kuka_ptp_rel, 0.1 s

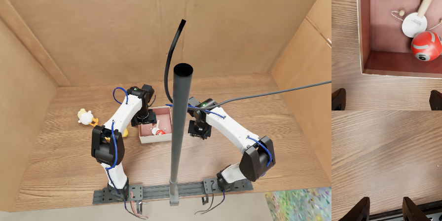R joints 29 82 71 -79 0 46, 211 -138 176, 0 0 -100, -30 -95 0, 32. L joints -23 102 91 -79 0 -28, 300 122 170, -1 0 -100, 8 -100 0, 77. Camera -163 38 988, 55 -3 -83, -8 -100 -2

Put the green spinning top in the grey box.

R: GRIP(32.5)
L: PTP_REL {A1 4.57, A2 -2.45, A3 -4.23, A4 1.68, A5 -0.05, A6 4.61}
L: GRIP(82.6)
